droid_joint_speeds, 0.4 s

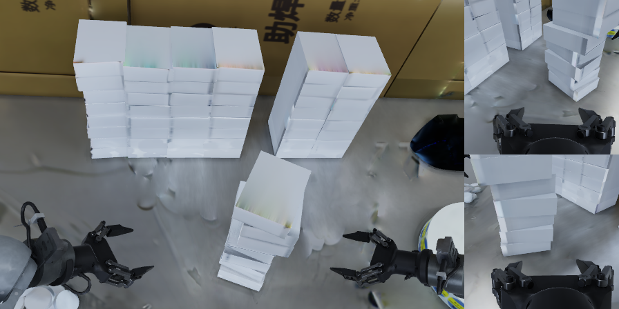R joints -47 4 -33 107 52 11 -18, 379 -217 120, 45 68 -58, 84 -55 1, 89. L joints 78 -32 -29 -105 -24 12 49, 387 212 158, 38 -73 -57, -89 -45 -1, 89. Camera -4 202 1010, 58 -19 -79, -11 -98 15

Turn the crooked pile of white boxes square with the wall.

[-0.05, 0.12, -0.04, 0.06, -0.07, -0.07, 0.23, 0.00, -0.83, -0.21, 0.64, 0.48, 0.29, -0.19, 0.49, 0.00]
